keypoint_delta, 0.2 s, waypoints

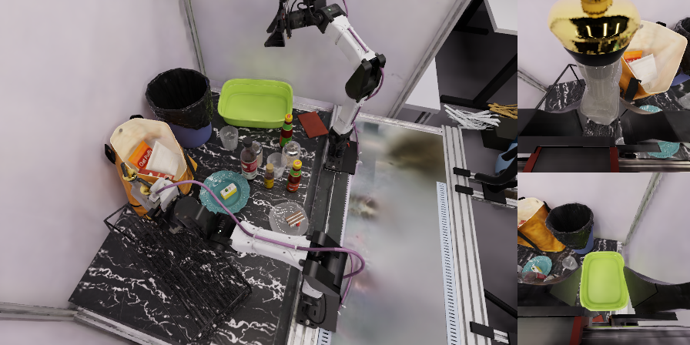R 36 568 951, -96 26 10, 11 1 99, 86. L -290 692 302, -86 18 48, 49 2 87, 55. Camera 972, 0 86 52, 100 0 0

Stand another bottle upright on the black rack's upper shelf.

R500500500 L501502500514501525486501475
